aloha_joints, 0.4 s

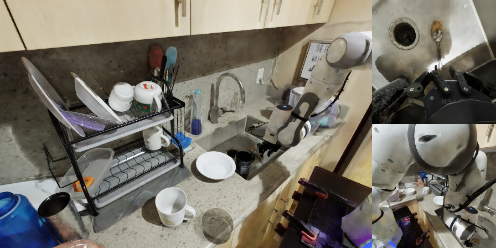R joints -47 44 3 -126 -36 177 -146, 422 -328 66, 10 -8 -99, -68 -73 -1, 42. Camera 223 600 790, 57 -64 -52, -75 -66 -2
[-0.818, 0.771, 0.059, -2.200, -0.630, 3.095, -2.552, 0.47]

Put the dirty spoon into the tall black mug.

[-0.811, 0.835, 0.024, -2.156, -0.703, 3.171, -2.628, 0.48]
